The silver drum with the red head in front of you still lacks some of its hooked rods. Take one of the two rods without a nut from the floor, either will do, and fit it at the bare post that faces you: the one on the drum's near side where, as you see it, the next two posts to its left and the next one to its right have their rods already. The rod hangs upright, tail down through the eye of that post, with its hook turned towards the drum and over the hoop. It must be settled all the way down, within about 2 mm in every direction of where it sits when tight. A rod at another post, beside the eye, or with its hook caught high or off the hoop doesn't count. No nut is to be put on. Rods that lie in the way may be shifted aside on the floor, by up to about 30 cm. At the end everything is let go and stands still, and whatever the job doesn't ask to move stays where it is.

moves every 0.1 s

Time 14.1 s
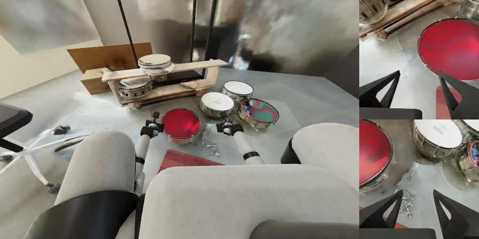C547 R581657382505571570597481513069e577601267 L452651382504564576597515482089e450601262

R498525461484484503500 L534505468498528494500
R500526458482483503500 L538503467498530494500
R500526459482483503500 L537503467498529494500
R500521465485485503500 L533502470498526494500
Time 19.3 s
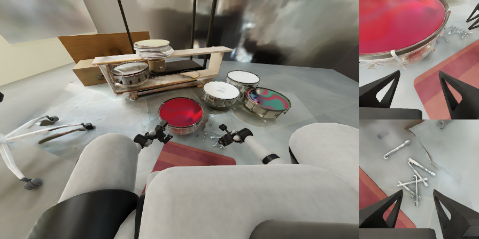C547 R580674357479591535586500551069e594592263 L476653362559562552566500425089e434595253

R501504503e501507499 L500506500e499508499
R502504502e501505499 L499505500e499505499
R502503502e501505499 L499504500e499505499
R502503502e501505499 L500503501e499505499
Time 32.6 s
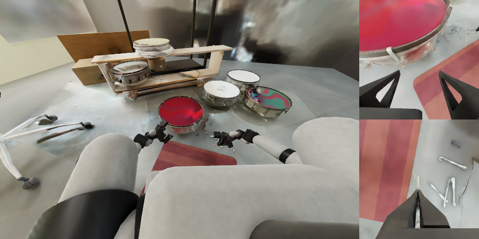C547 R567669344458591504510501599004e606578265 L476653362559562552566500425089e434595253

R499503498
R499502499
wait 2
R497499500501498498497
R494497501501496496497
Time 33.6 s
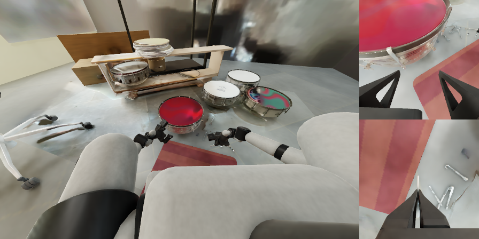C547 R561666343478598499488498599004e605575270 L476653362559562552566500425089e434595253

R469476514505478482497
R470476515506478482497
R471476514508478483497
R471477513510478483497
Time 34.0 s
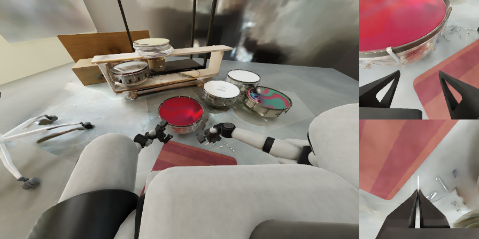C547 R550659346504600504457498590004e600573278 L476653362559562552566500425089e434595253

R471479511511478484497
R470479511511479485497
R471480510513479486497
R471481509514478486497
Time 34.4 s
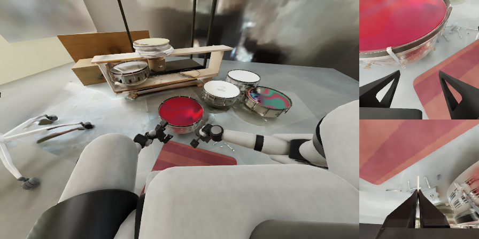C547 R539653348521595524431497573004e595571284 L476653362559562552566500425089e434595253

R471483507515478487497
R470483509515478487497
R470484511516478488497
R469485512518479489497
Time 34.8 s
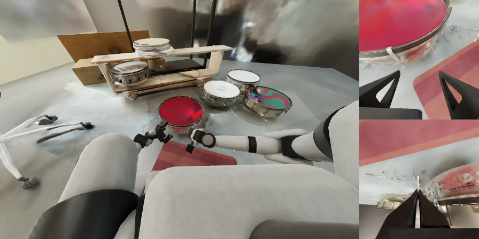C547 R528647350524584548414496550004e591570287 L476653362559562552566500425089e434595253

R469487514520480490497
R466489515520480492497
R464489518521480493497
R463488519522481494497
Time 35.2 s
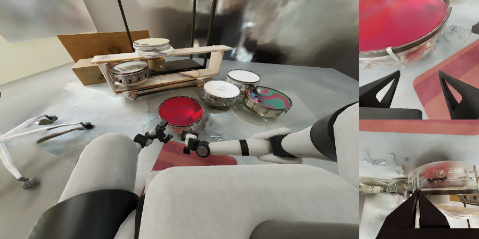C547 R515644355516564575403497524004e585572290 L476653362559562552566500425089e434595253

R462489519522481495497
R461490519522481496497e473500514
R475500521514488497497e473498514
R487506525507495499497
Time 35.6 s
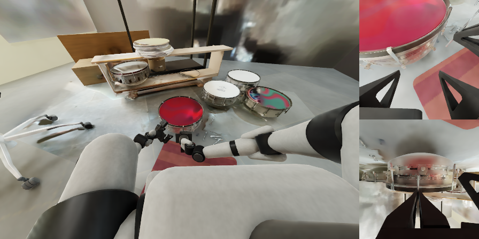C547 R502644362499541591400501498004e575573294 L476653362559562552566500425089e434595253

R495502521504499501497
R497504510e488497507
R497506501e489494507
R497501503
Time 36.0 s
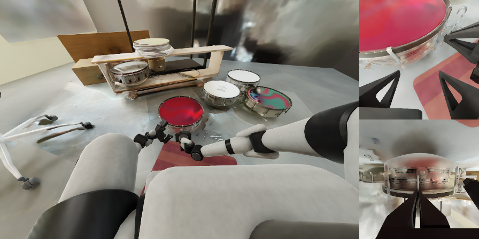C547 R502646364498540592400500498004e570573295 L476653362559562552566500425089e434595253

R497494506
R499496504
R500498504
R500497504
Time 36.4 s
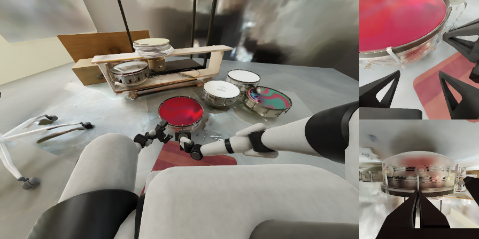C547 R501645365498539592400500497004e570573296 L476653362559562552566500425089e434595253

R500499503
R500499502
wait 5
R498503500
R495504501
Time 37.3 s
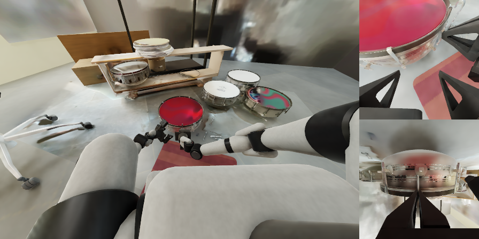C547 R501645366498538592400500498004e569572296 L476653362559562552566500425089e434595253

R494505500
R493507498e489499503
R496507498e491498503
R497503498
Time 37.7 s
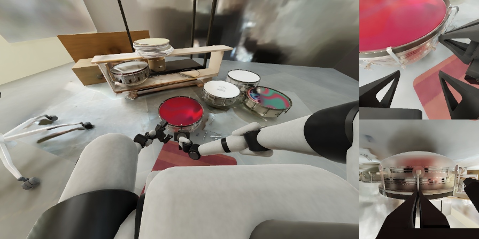C547 R499646366498539592400499498004e566573297 L476653362559562552566500425089e434595253

R498501499
R499502498
R499503497
R500503497
R500503497
R500502498
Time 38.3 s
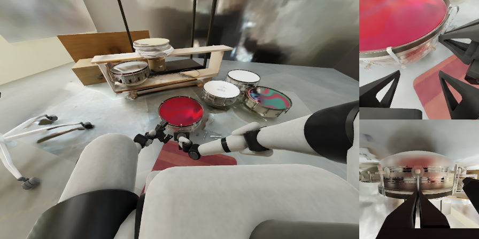C547 R499646366498538592400499498004e566572297 L476653362559562552566500425089e434595253

R500502499
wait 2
R500502499
R500503499
R501504500
R501506500
R499506500
R498505500e493499502
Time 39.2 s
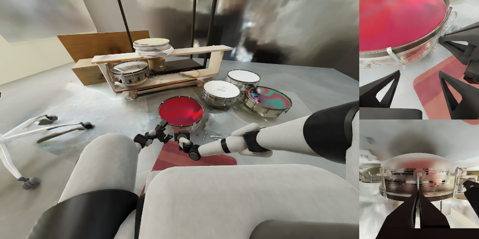C547 R500648366498539592400500498004e565573297 L476653362559562552566500425089e434595253

R498503500e493498503
R498501501
R499500502
hold
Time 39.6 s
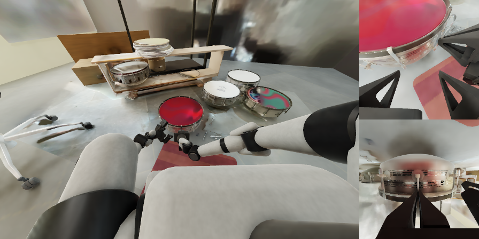C547 R499649366498539592400500498004e564572297 L476653362559562552566500425089e434595253

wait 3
R500502501496500499497
R501504503493500499497
R500503503492499499497
R499502503492500500497
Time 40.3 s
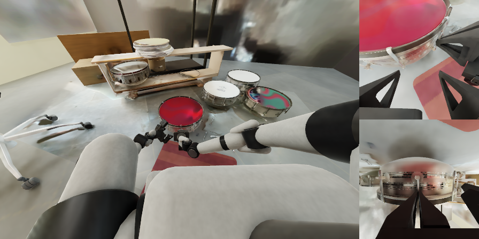C547 R499650367498546589400500498004e564570299 L476653362559562552566500425089e434595253

R501503503492500500497
R501504503492500500497
R501503501496500500497
R501501500
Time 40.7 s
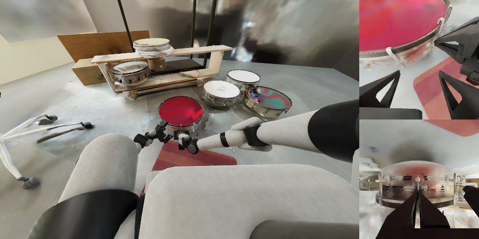C547 R499651367498553585400500498004e565569299 L476653362559562552566500425089e434595253

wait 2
R501503499
R501504500
R500505500
R500506499
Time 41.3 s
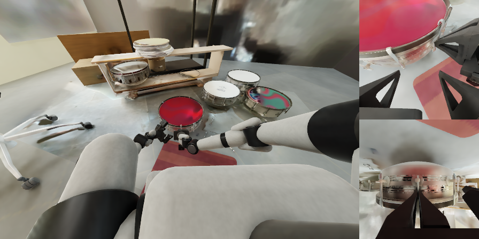C547 R499652367498554584400499498004e565569299 L476653362559562552566500425089e434595253

R500506500
R501505501
R502506501
R501507500
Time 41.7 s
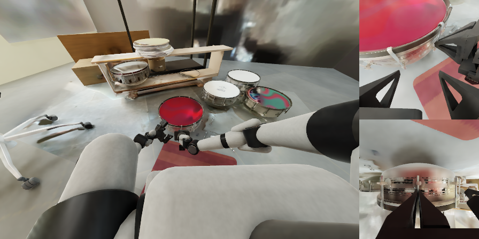C547 R500653367498554584400500498004e565570299 L476653362559562552566500425089e434595253

R500505500
R499503500
R499502500
hold
R499502500
R499502500
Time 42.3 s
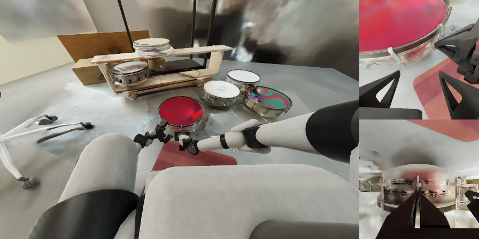C547 R500654367498554584400500498004e564570299 L476653362559562552566500425089e434595253

hold
hold
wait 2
R499502500
hold
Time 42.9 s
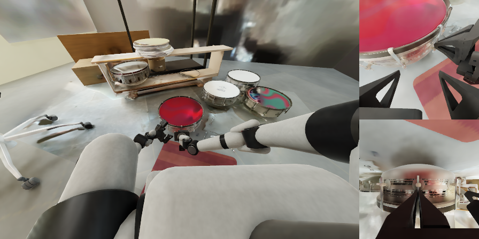C547 R500654367498554584400500498004e564571299 L476653362559562552566500425089e434595253

hold
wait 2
R501501500500500500527
R501501500500500500527
R501501500500500499520
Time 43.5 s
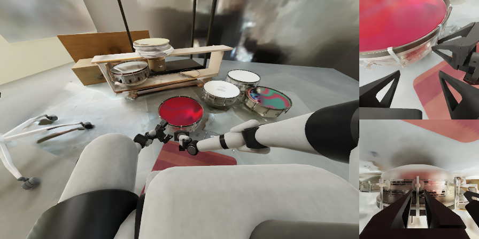C547 R499654367498554584400500498028e564571298 L476653362559562552566500425089e434595253

hold
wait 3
R500501498
R500501497
R500500493
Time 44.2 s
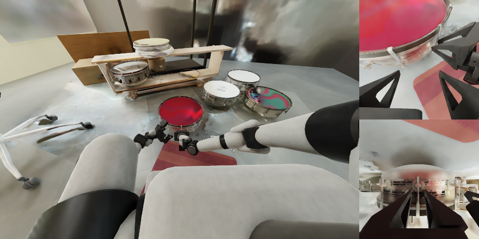C547 R500654367499554584400500498029e564571298 L476653362559562552566500425089e434595253

R499501490
R497497482
R500494477
R501494477
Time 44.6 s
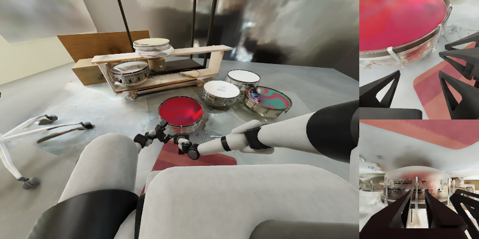C547 R499653359498554584400500498029e566570298 L476653362559562552566500425089e434595253

R502493482
R501494489
R500497492
R501498496
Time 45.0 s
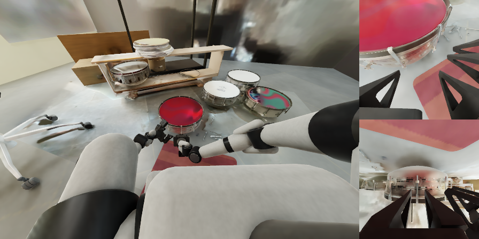C547 R499652355498554584400501498029e568569298 L476653362559562552566500425089e434595253

R500499497
hold
hold
hold
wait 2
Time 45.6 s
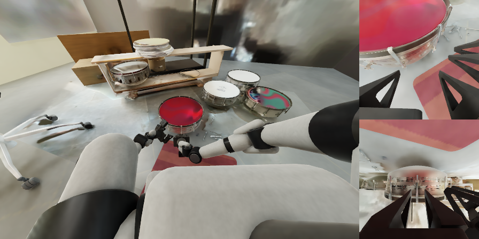C547 R499651355498554584400500498029e568569298 L476653362559562552566500425089e434595253

hold
hold
hold
hold
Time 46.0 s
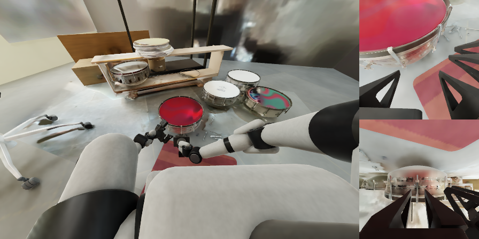C547 R499651355498554584400500498029e568569298 L476653362559562552566500425089e434595253

hold
hold
hold
hold
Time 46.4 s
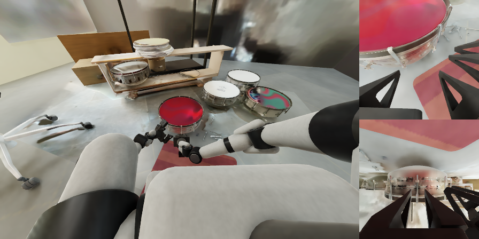C547 R499651355498554584400500498029e568569298 L476653362559562552566500425089e434595253

done
